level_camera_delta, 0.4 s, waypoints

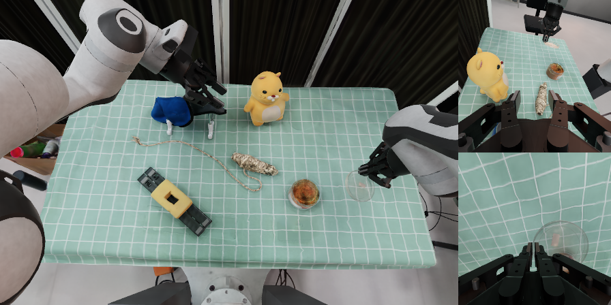R 385 738 232, -30 95 8, -21 1 -98, 4. L -29 591 385, 74 62 -24, -12 -24 -96, 44. Camera 845, 0 93 36, 100 0 0

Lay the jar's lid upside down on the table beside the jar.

R496525494493499472496 L504510580520509511490
